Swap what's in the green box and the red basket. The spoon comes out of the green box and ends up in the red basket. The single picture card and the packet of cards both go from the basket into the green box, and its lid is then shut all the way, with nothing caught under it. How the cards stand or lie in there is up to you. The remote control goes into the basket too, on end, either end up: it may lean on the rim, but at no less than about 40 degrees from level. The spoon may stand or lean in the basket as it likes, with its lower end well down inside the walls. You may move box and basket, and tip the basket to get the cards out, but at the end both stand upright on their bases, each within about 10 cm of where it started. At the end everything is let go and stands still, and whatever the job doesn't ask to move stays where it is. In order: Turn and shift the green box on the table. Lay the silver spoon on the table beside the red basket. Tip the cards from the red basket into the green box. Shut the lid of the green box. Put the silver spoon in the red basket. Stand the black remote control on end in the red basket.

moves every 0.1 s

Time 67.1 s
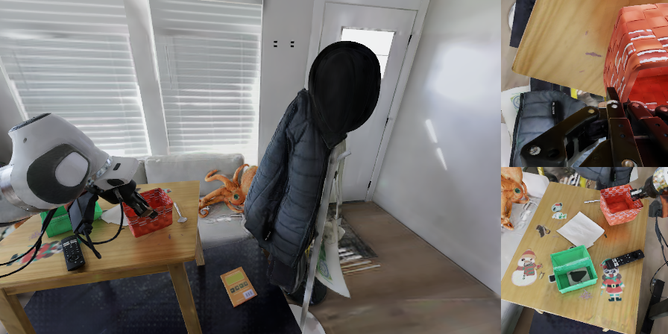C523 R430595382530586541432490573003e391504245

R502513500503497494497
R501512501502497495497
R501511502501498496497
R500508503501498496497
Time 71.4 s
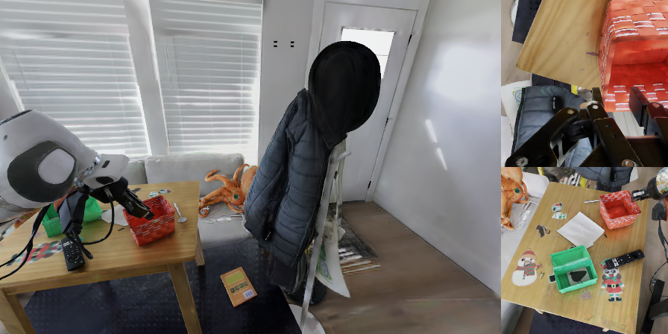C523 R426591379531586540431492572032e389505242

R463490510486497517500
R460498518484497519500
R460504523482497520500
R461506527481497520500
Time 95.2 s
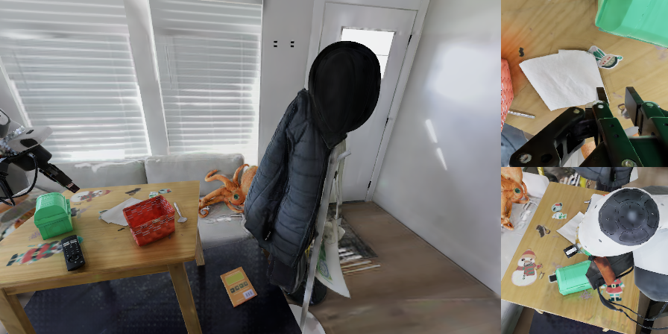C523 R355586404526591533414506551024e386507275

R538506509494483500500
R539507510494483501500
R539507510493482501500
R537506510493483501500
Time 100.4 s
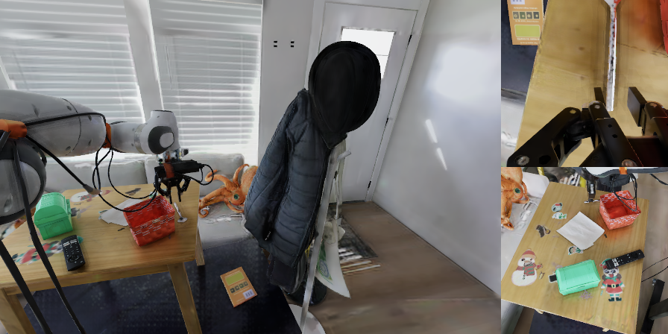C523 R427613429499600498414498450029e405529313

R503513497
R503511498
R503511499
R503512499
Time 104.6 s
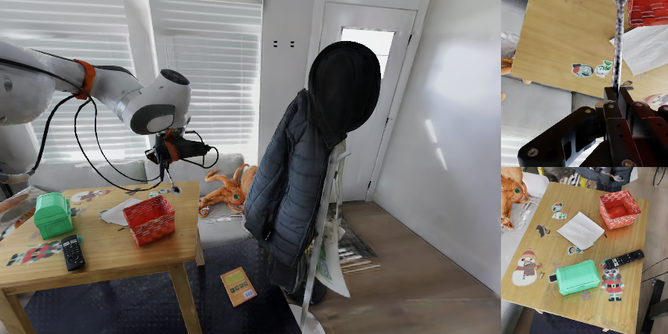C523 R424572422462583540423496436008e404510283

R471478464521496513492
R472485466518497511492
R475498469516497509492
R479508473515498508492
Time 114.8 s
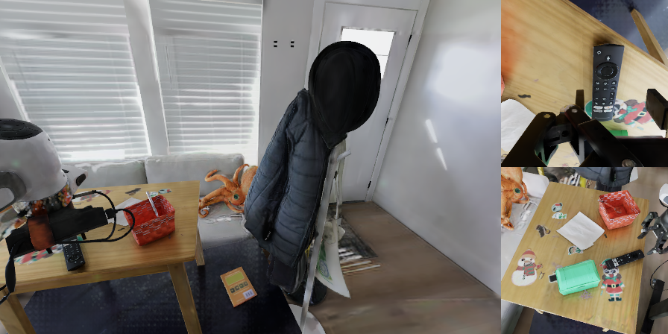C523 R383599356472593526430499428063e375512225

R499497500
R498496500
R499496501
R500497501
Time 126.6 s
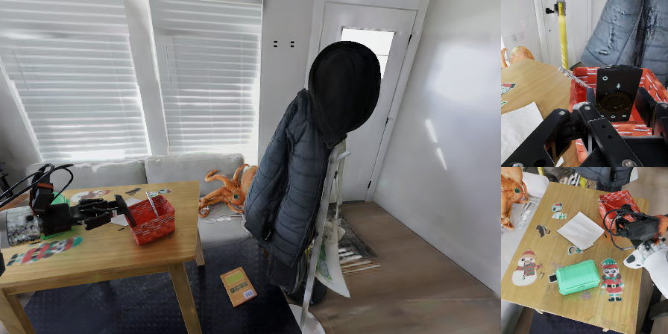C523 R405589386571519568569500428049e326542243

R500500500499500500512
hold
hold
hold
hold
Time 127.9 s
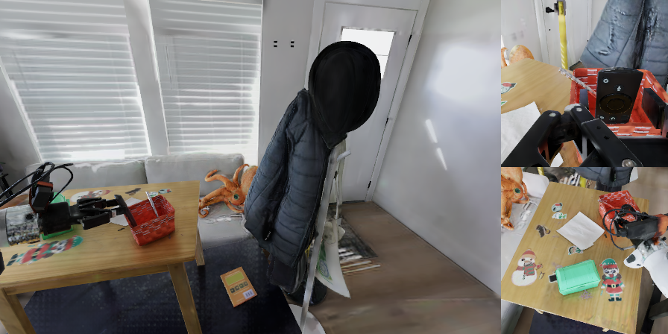C523 R404587386571518568569499428056e328540240

R477468476499500502500
R480467474497500505500
R490475474492501510509
R497484475487501515509
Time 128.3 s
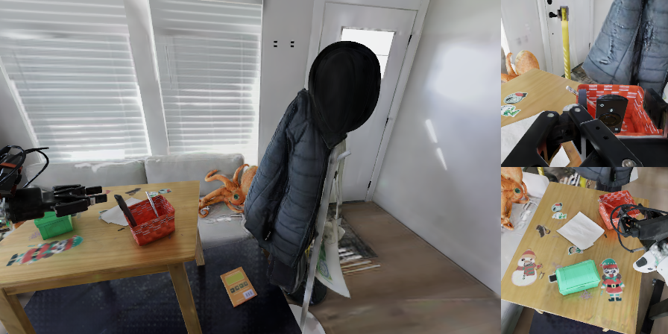C523 R398573380570521568570500428062e341531226

R500492476483501518514
R499498477481500520507
R496500477481500521513
R493498478481499521507
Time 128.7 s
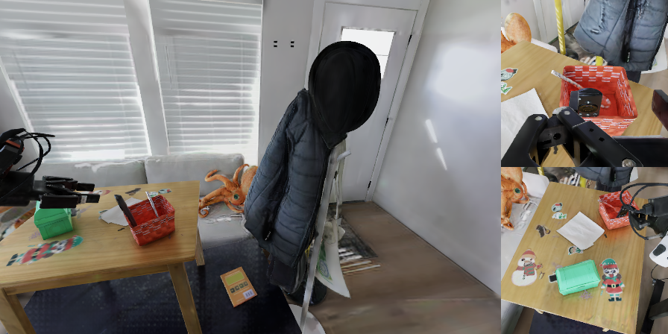C523 R400570374566542562569499427073e360521218

R490492480482499521515
R489488480482499521510
R489490487488499515508
R489493494494499510500
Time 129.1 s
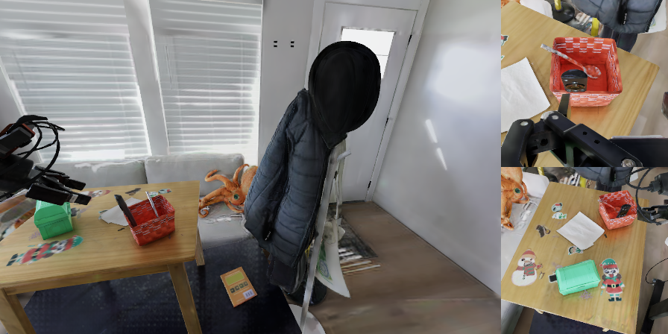C523 R400568367556565551569498427088e376516215

R490497498498499505500
R491498499499499504500
R491497498500499503500
R491495498501500503500
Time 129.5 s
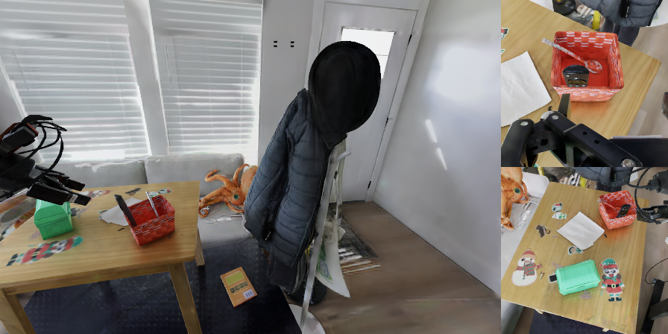C523 R399568367554567550569498428088e377516216

R493494498
R496495498
R499497498
R500498498
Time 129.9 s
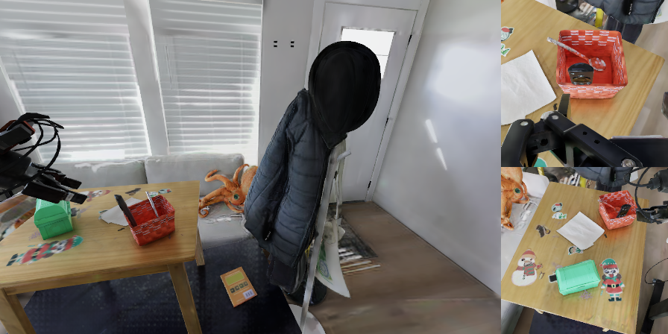C523 R398567367553568551569500428088e378516215

R501499498
R501499498
hold
hold
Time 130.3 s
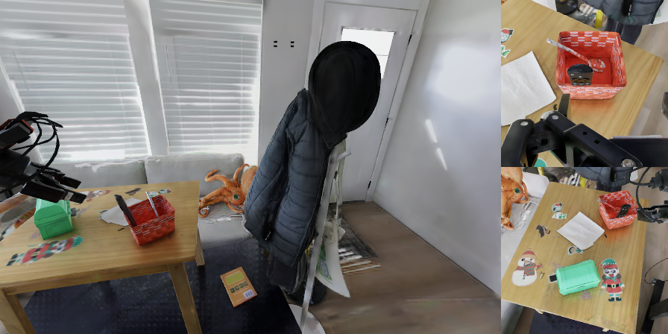C523 R398567367553568551569500428088e378516215

R501502499
R500502499
R500502499
R500502499
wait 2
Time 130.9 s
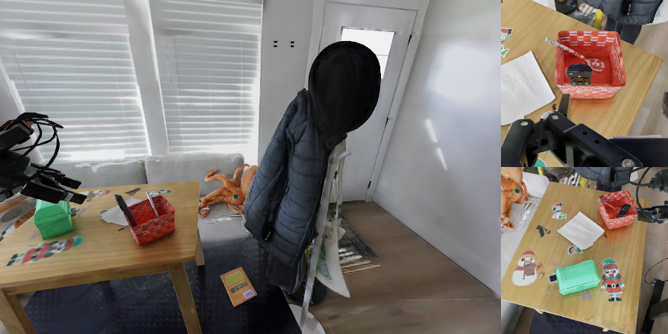C523 R398567367553568551569500428088e378516215

hold
hold
hold
hold
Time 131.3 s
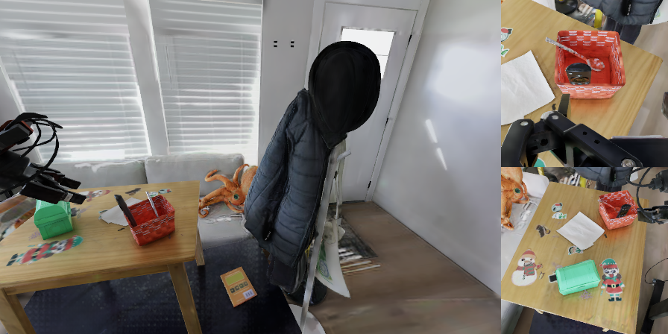C523 R398567367553568551569500428088e377516215

hold
hold
hold
hold
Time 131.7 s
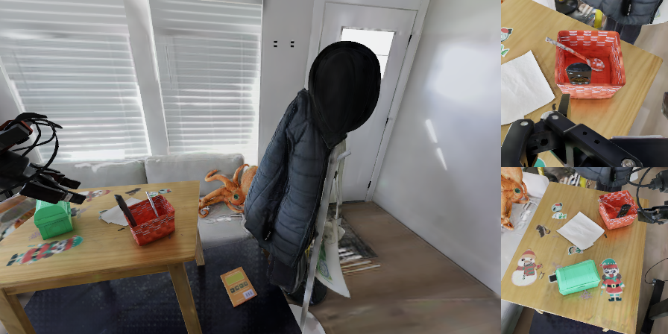C523 R398567367553568551569500428088e377516215

hold
hold
hold
hold
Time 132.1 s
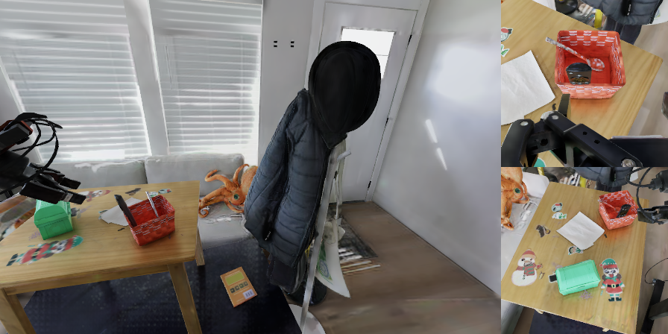C523 R398567367553568551569500428088e377516215

done
